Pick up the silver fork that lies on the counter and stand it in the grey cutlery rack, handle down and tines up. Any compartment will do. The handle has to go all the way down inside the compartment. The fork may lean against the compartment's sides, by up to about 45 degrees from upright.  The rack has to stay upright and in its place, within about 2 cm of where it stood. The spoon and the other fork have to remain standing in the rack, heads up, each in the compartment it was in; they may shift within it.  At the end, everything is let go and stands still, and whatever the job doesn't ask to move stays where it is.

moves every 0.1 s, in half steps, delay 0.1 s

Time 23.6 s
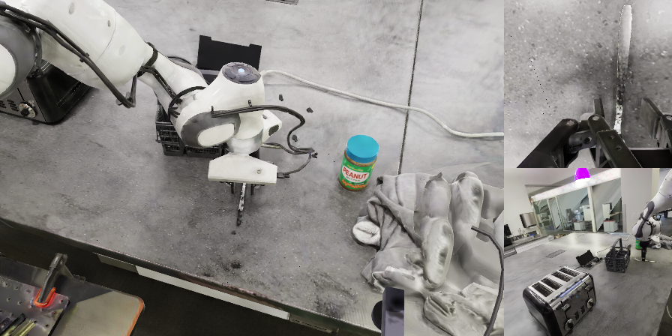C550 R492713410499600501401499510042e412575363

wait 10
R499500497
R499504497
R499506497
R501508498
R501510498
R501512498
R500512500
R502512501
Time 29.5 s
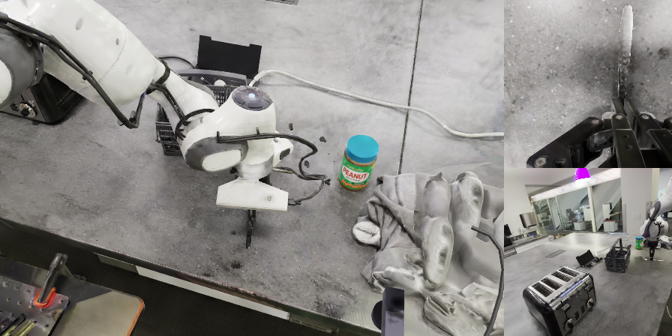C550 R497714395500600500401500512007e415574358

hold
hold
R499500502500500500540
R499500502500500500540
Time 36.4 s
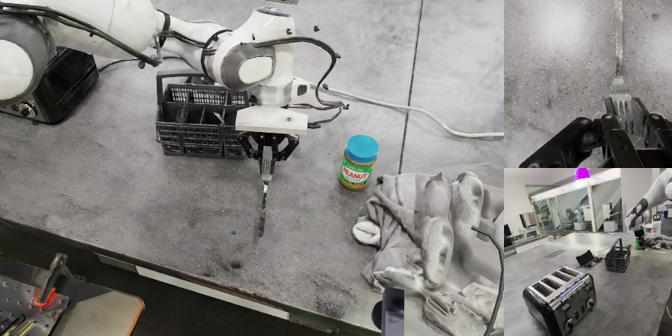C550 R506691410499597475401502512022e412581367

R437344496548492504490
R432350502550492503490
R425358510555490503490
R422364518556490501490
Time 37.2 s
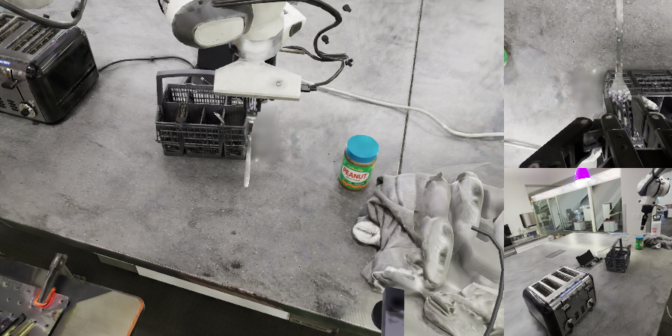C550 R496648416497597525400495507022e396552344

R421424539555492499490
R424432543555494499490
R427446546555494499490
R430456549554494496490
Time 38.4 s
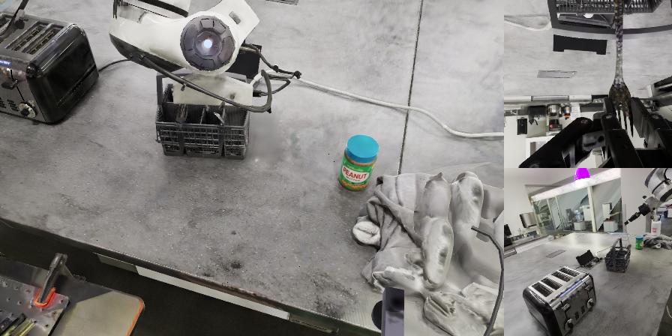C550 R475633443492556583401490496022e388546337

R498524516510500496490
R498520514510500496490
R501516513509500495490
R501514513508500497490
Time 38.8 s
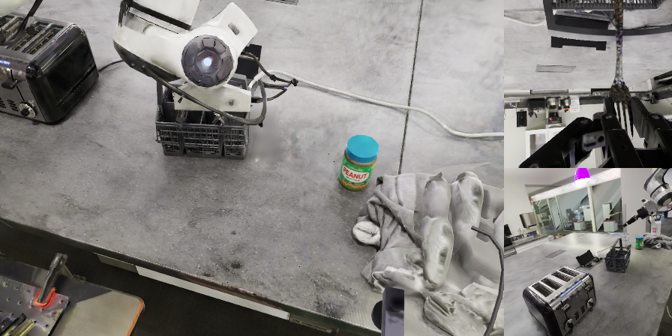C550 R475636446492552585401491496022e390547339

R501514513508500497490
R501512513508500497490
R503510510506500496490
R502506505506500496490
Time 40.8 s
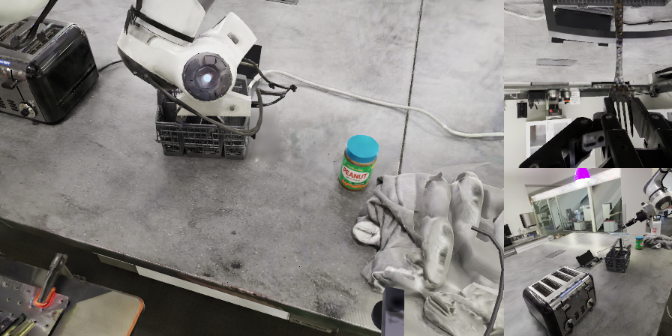C550 R475641449492548587400492495022e393549342

R504596506
R508602507
R510596508
R511584511
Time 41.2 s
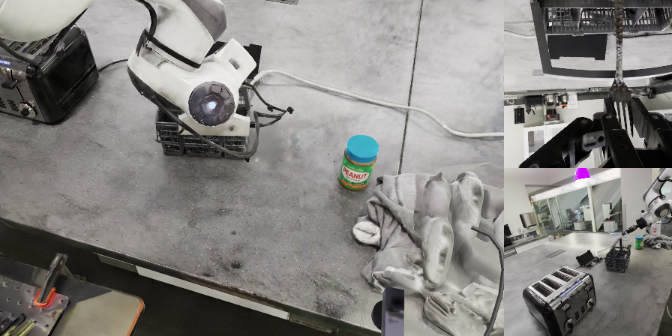C550 R473655448490548587401489495022e398553345

R514568512
R514554512
R514542512
R514534512
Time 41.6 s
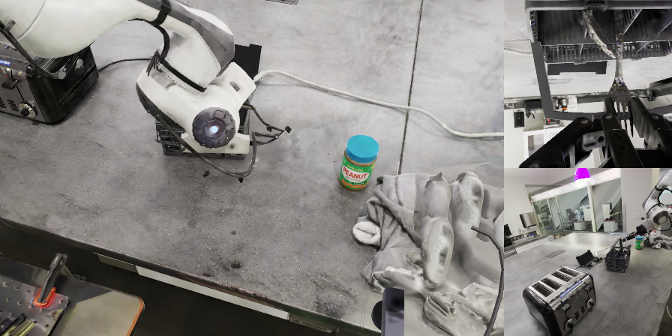C550 R473665448490548587401489494022e402557348

R513528512
R513522512
R511520511
R511520509
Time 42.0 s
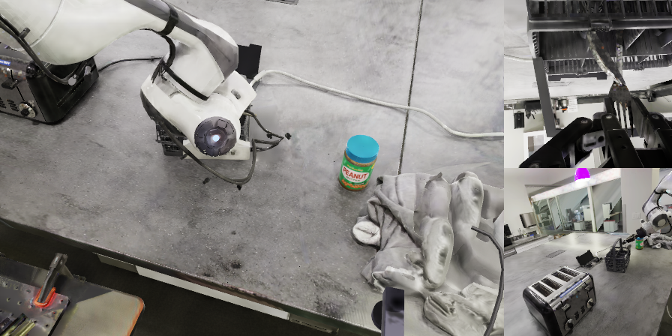C550 R474669449490548587401489494022e404559350

R511520509
R511518509
R511512509
R511508511
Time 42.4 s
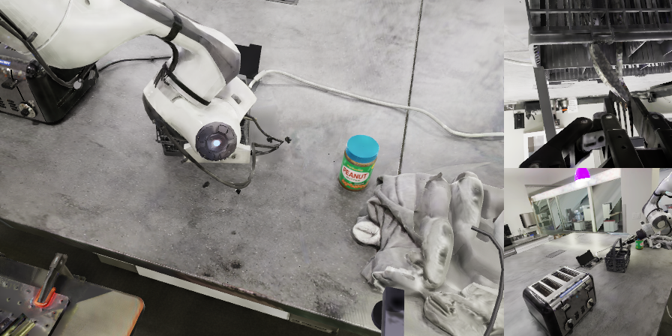C550 R474672449490548587401489494022e405560351

R509502510
R510500508
R510500508
R510500508
R508502507
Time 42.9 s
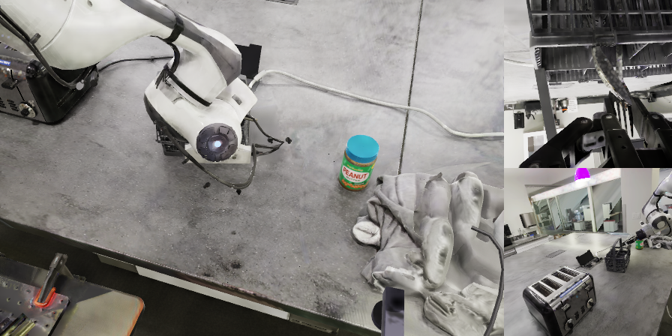C550 R474672449490548587401489494022e405561351

R505504504
R503504503
hold
hold
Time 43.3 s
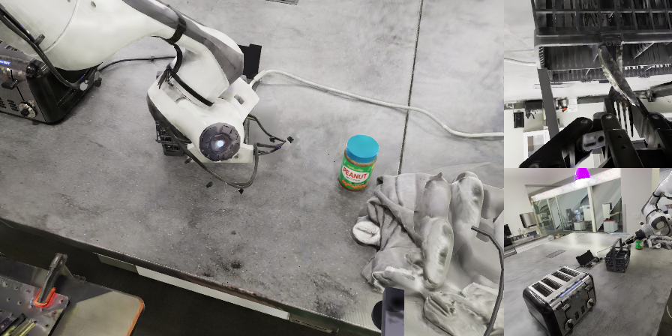C550 R475673450490548587401490494022e406561352

hold
hold
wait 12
R499498497499500502514
R499498497499500502513
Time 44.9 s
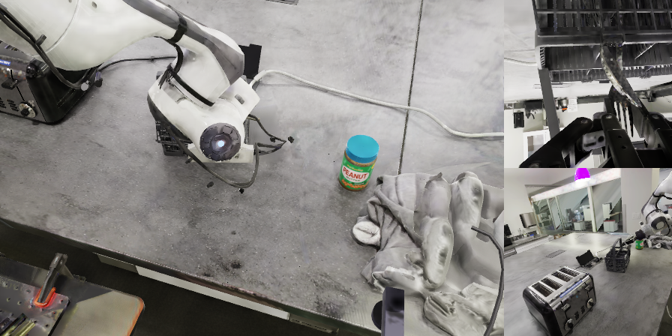C550 R475673450490548587401490494022e406562352

R499498497499500502513
R499498497499500502506
hold
hold
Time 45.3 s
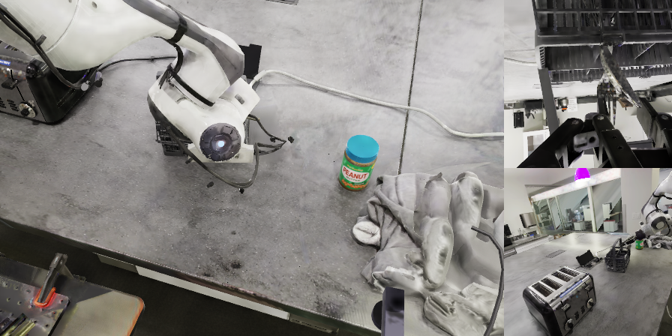C550 R475673450490548587401490494035e406562352

hold
hold
hold
hold
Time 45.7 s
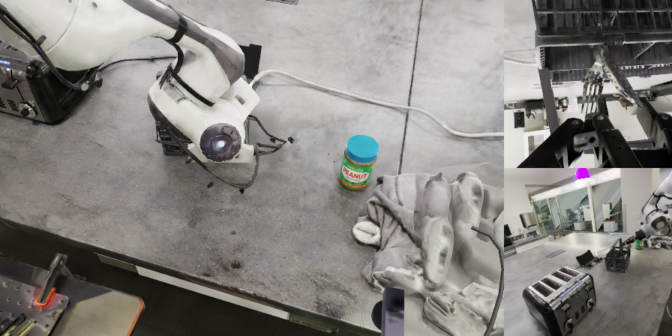C550 R476673450490548587401489494035e406562352

hold
R496470483
R495442470
R492410436500500500540
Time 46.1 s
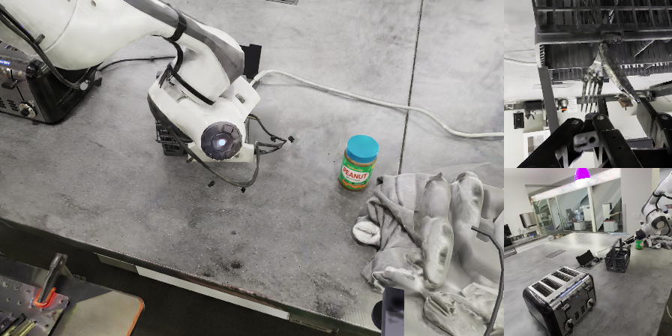C550 R476671450489548587401489494035e405560351

R488390409500500500540
R483394389500500500540
R477406382500502500540
R476440415500502500532
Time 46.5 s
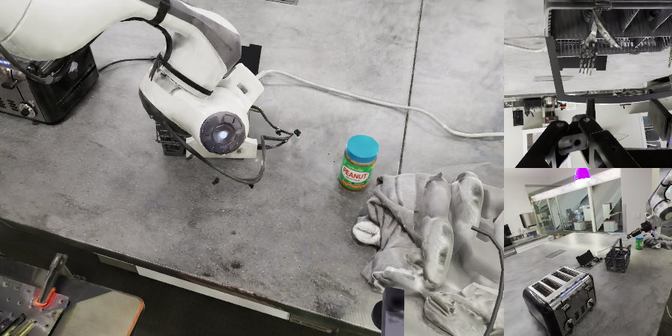C550 R476655436489548587401489494064e398552342

R477470452500500500523
R480492481499500502515
R486506497499498502506
R491508501
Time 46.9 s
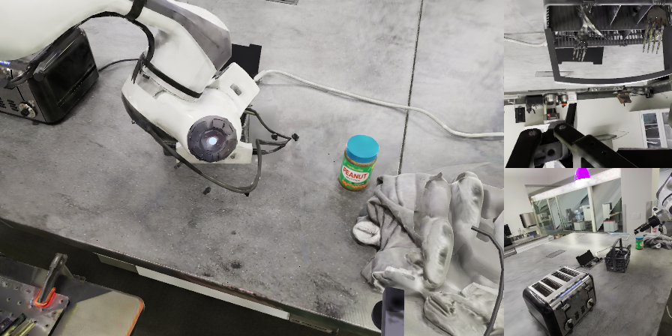C550 R474650430489548587401489494088e393548337

R495506502
R499504502
R501504503
R501502503
R501502503
R501502503
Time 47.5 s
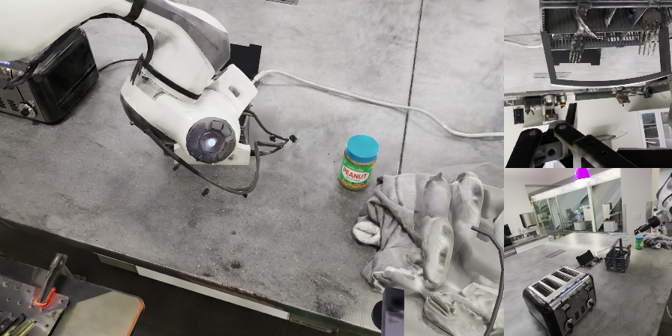C550 R473651430489548587401488494088e393548337

R502502501
R504502500
R504502500
R504502502
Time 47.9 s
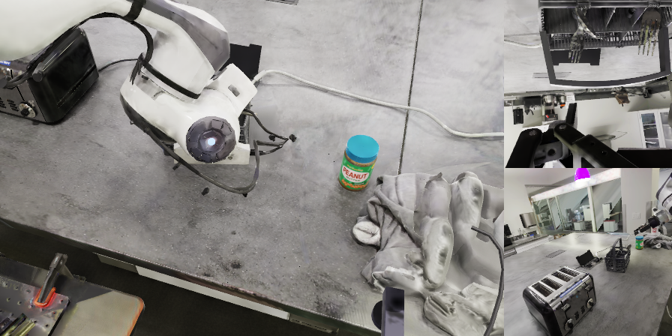C550 R473651430489548587401488494088e393548337

hold
hold
hold
hold
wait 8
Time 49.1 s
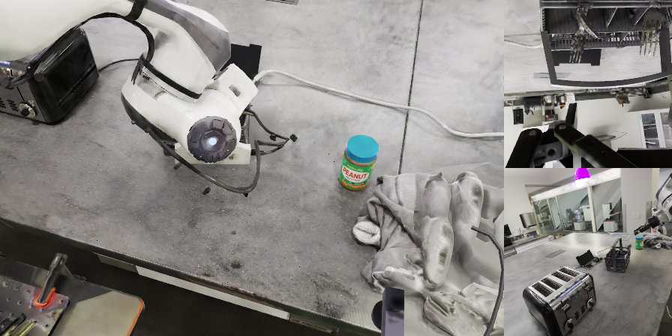C550 R473651430489548587401488493088e394548337

hold
hold
hold
hold
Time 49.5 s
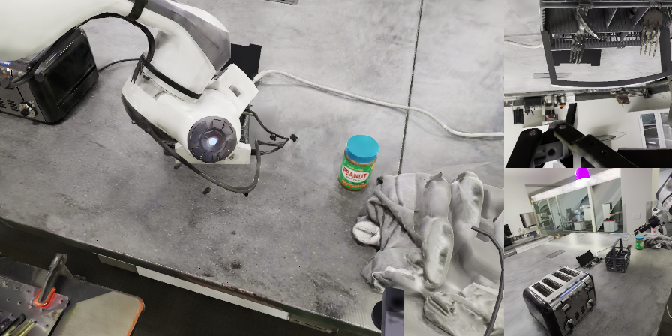C550 R474651430489548587401488493088e394548337

hold
hold
hold
hold
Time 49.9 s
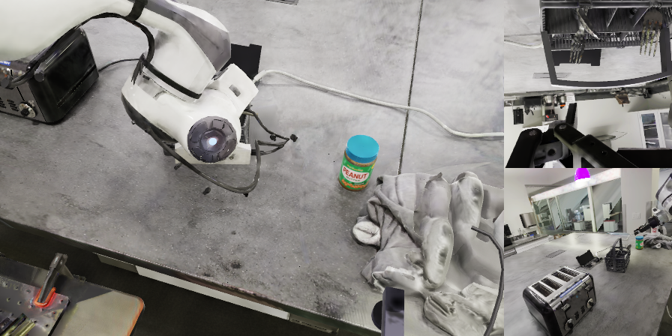C550 R474651430489548587401488493088e394548337

hold
hold
hold
hold
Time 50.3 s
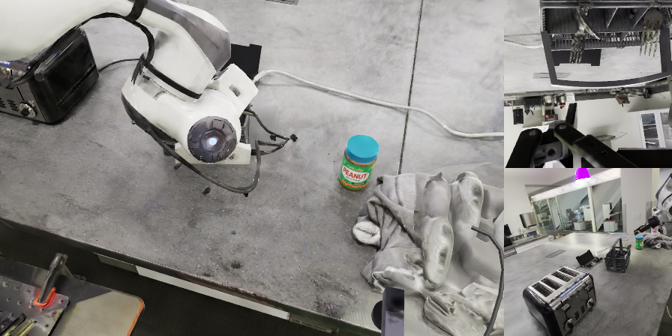C550 R474651430489548587401489493088e394548337

done
